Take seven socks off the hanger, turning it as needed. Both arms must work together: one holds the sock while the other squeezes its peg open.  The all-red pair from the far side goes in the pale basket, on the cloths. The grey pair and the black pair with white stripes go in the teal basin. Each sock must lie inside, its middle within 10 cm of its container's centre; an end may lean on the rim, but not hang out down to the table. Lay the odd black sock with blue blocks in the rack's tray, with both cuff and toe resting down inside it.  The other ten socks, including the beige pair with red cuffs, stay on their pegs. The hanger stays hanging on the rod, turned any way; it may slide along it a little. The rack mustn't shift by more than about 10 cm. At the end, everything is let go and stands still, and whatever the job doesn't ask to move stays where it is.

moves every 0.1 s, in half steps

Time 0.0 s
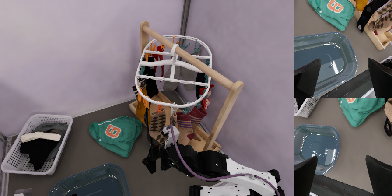C548 R500680333434545560575538554086 L425675295519528594588453496086

R501506513507508499491 L519496523506504502500
R500514526515514495491 L536492548511508505500
R501518539524522495493 L551486571517512505500
R499504534522518498500 L532482563518504503500
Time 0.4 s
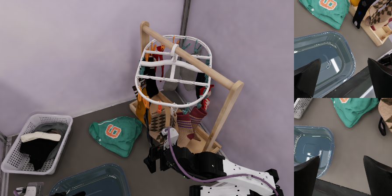C548 R501685335440546565580533551078 L432678300526529592589455489086

R497496538526520500490 L526468567524500504492
R497492544530522502490 L532456568531502504492
R498498551533524499493 L547452578533508503494
R498494540526520500500 L537464561526506505500
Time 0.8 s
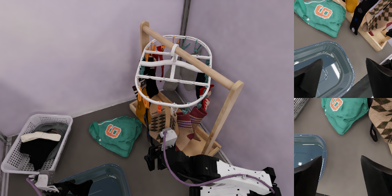C548 R501688340447541574585525547068 L438676310528524593589458484079

R498490540528520501491 L537464563529506503495
R499488543530522502491 L541456563531508504495
R500498548533526499493 L551452571535512504500
R502492538528520501500 L540452554532510502500
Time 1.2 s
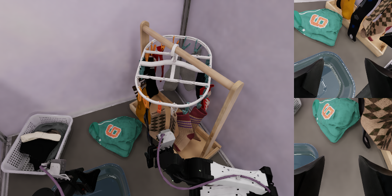C548 R500691345455534582589518542059 L443676320530519593590462478075

R501488539528522501490 L544456555529512503500
R502488542530522502490 L551456554532514502500
R504492547533526499493 L561444562536518502500
R505490539526522500500 L550450547530516502500
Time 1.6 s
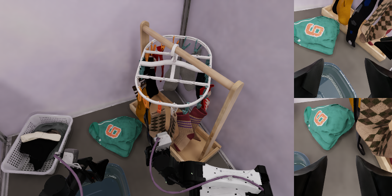C548 R499695349462526589592510537050 L450677330534515593590467472075

R505486539528524501491 L549444549532516502492
R506484544530526502491 L551430549535516499492
R508494549532530501493 L560422564539518499494
R508488538526524500500 L550426547535514499500
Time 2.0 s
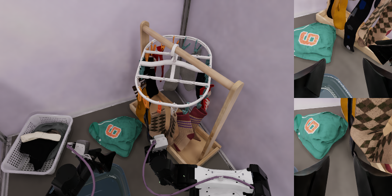C548 R499698355471517594596503529041 L456678339540512591589471465067

R510482539527524503490 L551422545537516500495
R510476539528524505490 L552414548539516499495
R512488544530528502493 L563410561541520500500
R510488532523522501500 L551426545533516499500
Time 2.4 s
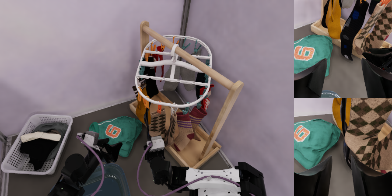C548 R499701360480508598598496520031 L463675349546505589587476457063

R509472521518516508500 L551430543532516501500
R509462510512510512500 L552424546535516499500
R510468506508508512500 L561418560539518501500
R509482504505506504500 L549430542533514499500
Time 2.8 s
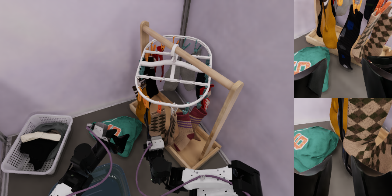C548 R499698361483502599599499517031 L469673357550500586585480450063

R509488504 L548434540532514501492
R507494503 L549430542534516501492
R504498502 L557420554537516500494
L548432542532514501500
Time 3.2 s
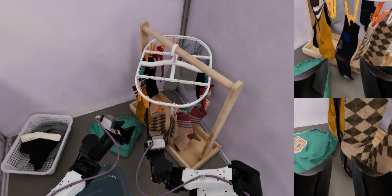C548 R500696362486500599599500514031 L477671367557494582581487443055

L541442532528512501495
L534440523528512501495
L533434525529510499500
L528438521526510500500
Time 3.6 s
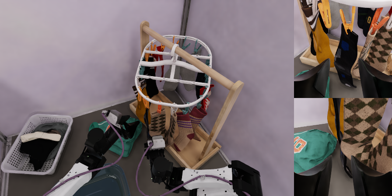C548 R500696362486500599599500514031 L482670373561490579578491439051

L524446514522508498500
L521448511522506500500
L518448510520506498500
L516448509520504500500
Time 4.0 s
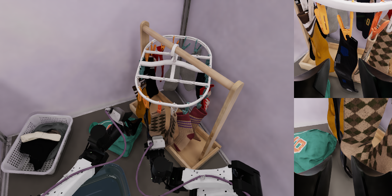C548 R500696362486500599599499514031 L485669376563488577577494436051

L516450509519504497500
L516450509518504499500
L511452505518504499500
L509454499516504498500
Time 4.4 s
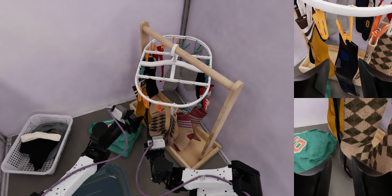C548 R500696362486500599599499514031 L487668378564487576576496435051

L506456496514502497500
L504456495514502497500
L503456497514500497500
L502456496514500497500
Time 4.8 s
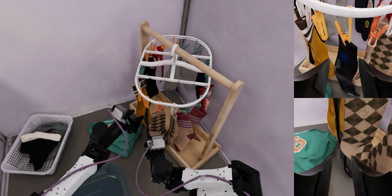C548 R500697362486500599599499514031 L487667378564486575576497435051

L502460496512500496500
L502472494510500498500
L502486494
L504492495
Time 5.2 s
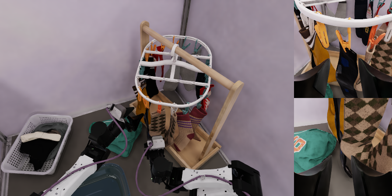C548 R500697362486500599599499514031 L487663378564481574576499435051

L504496495
L504498495
L504498495
L502498496
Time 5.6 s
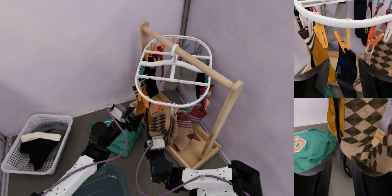C548 R500697362486500599599499514031 L487663377564481574575499434051

hold
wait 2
R487510521 L503494508
R475522539 L508488518
R470524557 L513484527
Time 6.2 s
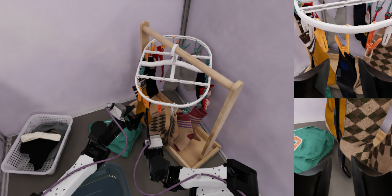C548 R500701365488503599599494512031 L488658378564478573575500434051

R464512561502496510500 L518496534
R466488560504494517500 L522520540490500504494
R469472559507492520500 L523536542486500507494
R469462559508492523500 L526540541484500506500
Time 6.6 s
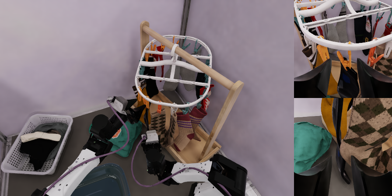C548 R499708374489506599599490511031 L490653382564475573575501434045

R470460557509492521500 L526540537486500507500
R471460542509492519500 L521540528487500505500
R473460539509494519500 L519542527487500505500
R475458533509494519500 L517542527489500506500
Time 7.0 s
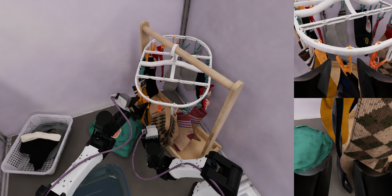C548 R497709380488506599599492513031 L493654385565477573575501434045

R476456536509496519500 L517538527490498504500
R480456533510496517500 L516538524490498504500
R481456525510496517500 L514540519490498504500
R482456516508496516469 L513536521490498504500
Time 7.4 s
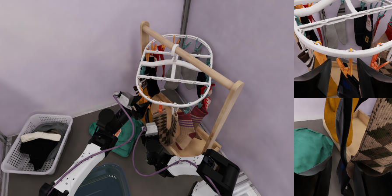C548 R497709384487506599599493514025 L495655387565478572574500433045

R482454512509498515469 L512532522492498503500
R483454510509498515481 L513530527492498503500
R485454511509500515500 L514526528495498502500
R486454512511500515500 L510526524495496502500
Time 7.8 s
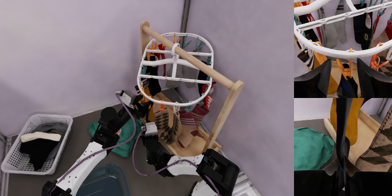C548 R496709384485506599599493515004 L496655389566479572574500433045

R487454510511500515500 L506524518495496502500
R490458509509500515497 L505526515495496502464
R493462506509500515497 L505528515493496501464
R496468505508502512497 L502530516493496501475
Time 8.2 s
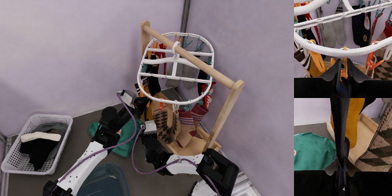C548 R494705385485503599599496516004 L497655389566479572573500432009

R501480503505502509497 L496530520493494501500
R504492500 L498526516495496502500
R508512497 L498522510495498502500
R508514497496500494497 L498526510494498504500
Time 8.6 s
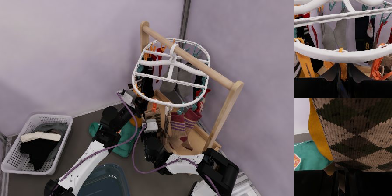C548 R493702386485499599599501515004 L497655390565479573574500433008

R506514496496500494497 L499524508495498502500
R506514496498500495497 L499522508495498502500
R504512495 L498520506495498502500
R504510495 L498518506495498502500
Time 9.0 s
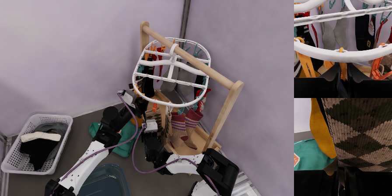C548 R494703386485501599599500515004 L497656390565479573574500433008

R504508495 L498516506
R505506498 L496514505
R503502499 L497512503
L495508502
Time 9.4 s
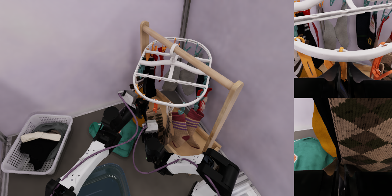C548 R495704386486501599599499514004 L498657390566480573574500433008

L495506502
L495506502
L497506501
L497506501
L497506501
L497504501
L498504499
R498496499
R498496499
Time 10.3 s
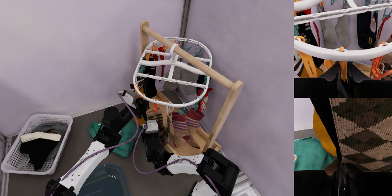C548 R495704385486501599599499514004 L497658391565480573575499434008

R497496501
R497496501
R496494500
R497494501
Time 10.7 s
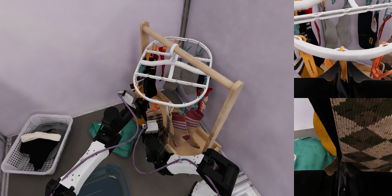C548 R495704385486502599599498514004 L497658391564480574575499434008

R497496501
R497496501 L503502497499502502507
R497496501 L503500497499502502507
R497496501 L503500497499502502505
R497496501
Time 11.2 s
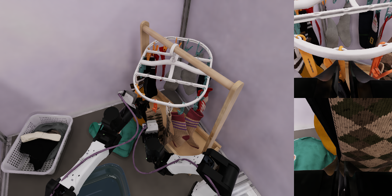C548 R495704385486502599599498514004 L497658391564481574576499434014

R497496501
R497496501
R497496501 L489498485
R497496501 L479500472
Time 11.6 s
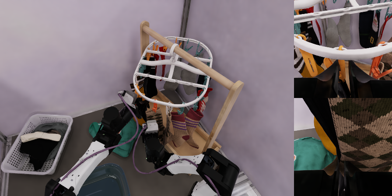C548 R495704386486501599599499514004 L496659391564482575576500435014

R497496501 L467498460498504499508
L467490454501506498508
R500510500496500494497 L469470455503508497520
R499516497494500493497 L469452459508510497515
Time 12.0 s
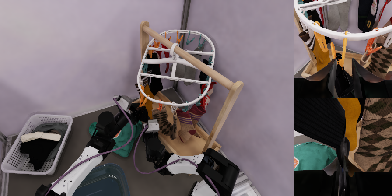C548 R495701386487498599599502513004 L490664386564489576577498436031

R499516497494498493497 L469442465509510495510
R499516497493498491497 L477426471515508491500
R499518497493498491497 L483410469520508489514
R501516498494500493497 L486398466525508487514
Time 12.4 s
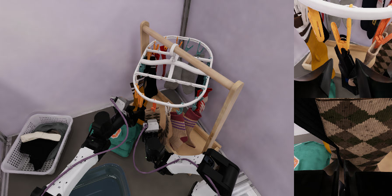C548 R495702386487499599599501513004 L486668384565497576576496435045

R501516498496500494497 L483394467525508487510
R503512499 L483392467526508485500
R501506498 L482394471526508485500
L482398471525508487500
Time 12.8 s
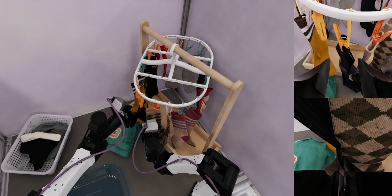C548 R495703386486501599599499514004 L484666383565497576575496434050

L488400471525508487500
L494404474525506487500
L497404475525506487500
L498408478525506487500
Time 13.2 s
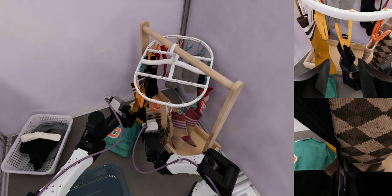C548 R495703386486501599599499514004 L483666382566497575575496434050

L500408478525506487500
L500406480528506486500
L499408482527504487500
L497418486525502487500
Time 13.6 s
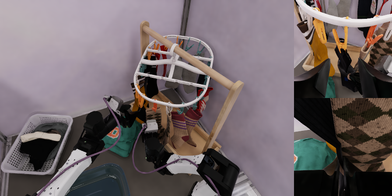C548 R495703386486501599599499514004 L483661380567493574574496432050

L498438495522502490500
L500458500516500494500
L500478504510500496500
L500490504
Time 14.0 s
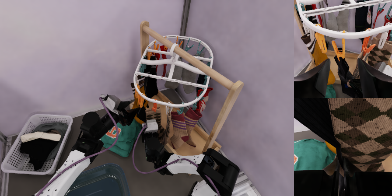C548 R495703386486501599599499514004 L483654378568485572573499431050

L500496504
R502504501 L502502505
R502506501 L501508507
R502506501 L502510505
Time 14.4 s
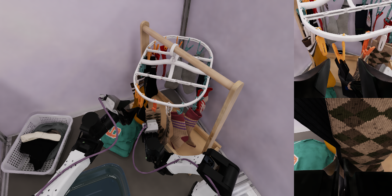C548 R495703386486500599599500514004 L483653378568483572573499431050

R502506501 L502508505
R502504501 L500508504
R502504501 L500508504
R502504501 L502512505
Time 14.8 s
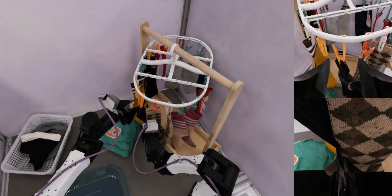C548 R495703385486500599599500514004 L483652378568483572573499431050

R502504501 L500512504
R502504501 L502512505
L500512504
L500512504
L501510503
L499506502
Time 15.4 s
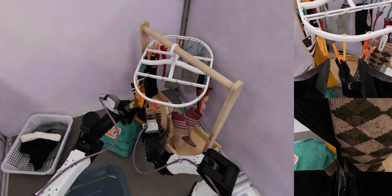C548 R495703385486500599599500514004 L483653379568484572573499431050

L499504502
L499504502
hold
hold
hold
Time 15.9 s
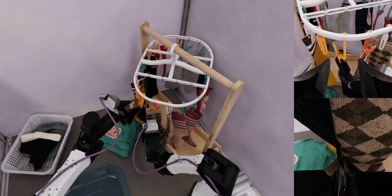C548 R495703385486500599599500514004 L483654379568485572573499431050

hold
hold
L509508521503504499500
L517518542503508497500
L528524557503512497500
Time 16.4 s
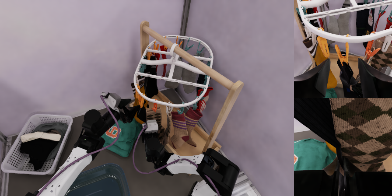C548 R495703385486500599599500514004 L484655383568484571572499431050

L531528554504514495500
L527512533504512495500
L528490516509510495500
L527472509510508496500
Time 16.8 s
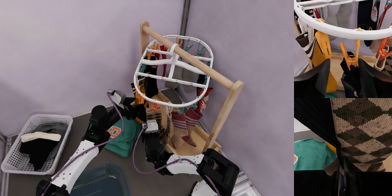C548 R495703386486500599599499514004 L487662391571485569570497428050

L528468510510506496500
L520478508508504497500
L518490508
L518496508
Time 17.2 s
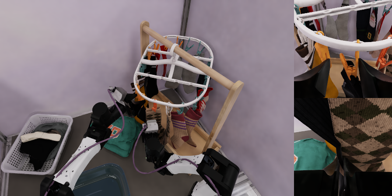C548 R495703386486500599599499514004 L489659393572482567568499427050

L520496508
L522498509
L522500509
L520502508
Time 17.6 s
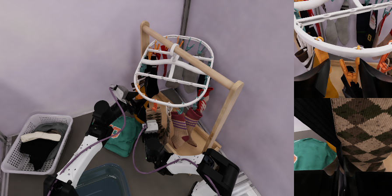C548 R495704386486501599599499514004 L491658395572481566567499426050

L517504505498498499460
L515506500498498499460
R498496499 L508506501500496500470
R498496499 L500504506498494499492
